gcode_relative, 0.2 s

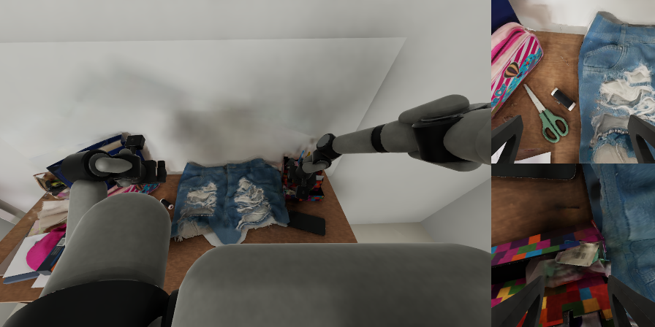R 498 -148 80, 7 11 -99, 24 96 12, 53. L 433 375 236, 58 8 -81, 13 -99 -1, 89. Base. Camera 62 60 674, 69 0 -72, 0 -100 -1

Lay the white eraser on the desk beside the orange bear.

T1 G91 G1 X0.3 Y1.7 Z0.3 A0.2 B-0.1 C0.1 S52.6
